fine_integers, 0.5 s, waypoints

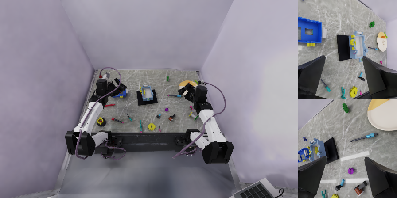R 308 -271 209, 88 11 -47, -18 -83 -53, 86. L 338 209 228, 83 -33 -46, 1 -80 60, 86. Camera -196 22 937, 53 -3 -85, -2 -100 2
30792,-27120,20914,-23193,6221,-13440,8640,33839,20891,22786,22544,4080,11855,8640

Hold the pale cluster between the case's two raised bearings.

29952,-28155,19987,-26223,4715,-12132,8640,33839,20891,22786,22544,4080,11855,8640
